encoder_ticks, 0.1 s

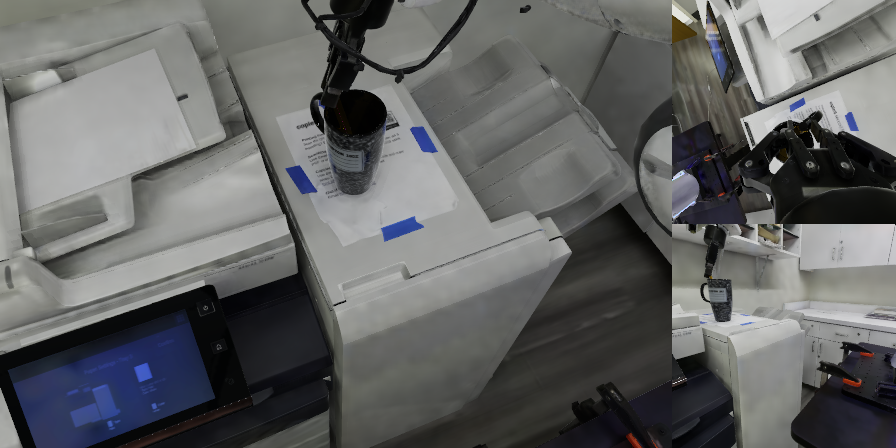R joints -2 31 4 -83 20 110 109, 690 95 178, -6 36 -93, 88 -41 -22, 37. Camera 146 343 785, 48 -23 -85, -43 -90 0
2021,2401,2095,1103,2273,3300,3291,37

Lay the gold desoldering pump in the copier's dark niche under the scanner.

2020,2400,2095,1101,2273,3300,3289,0
